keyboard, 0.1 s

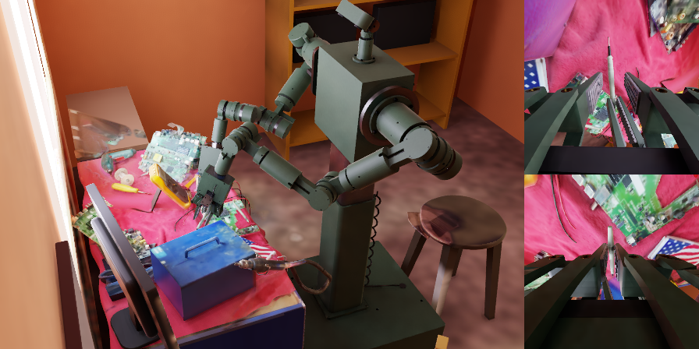R -184 1194 1540, -17 92 -34, 94 5 -34, 10. L -197 1196 1493, -32 93 18, -87 -36 32, 34. Camera 1289, 0 56 83, 100 0 0

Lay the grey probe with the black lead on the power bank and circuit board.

R> a1 w1 x10 L> w1 x1
